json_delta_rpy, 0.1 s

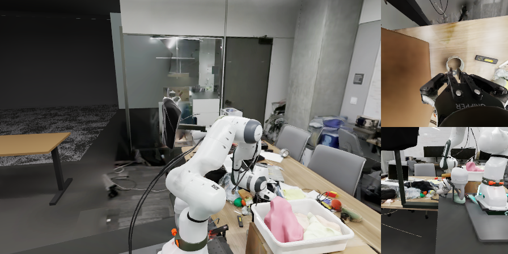R 451 246 144, -11 -9 -99, 12 99 -10, 17. Camera -202 -659 1029, 26 92 -28, 96 -27 0

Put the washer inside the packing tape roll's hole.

{"arm": {"position": {"x": -0.3, "y": -0.2, "z": 0.2}, "grip": 0.01}}
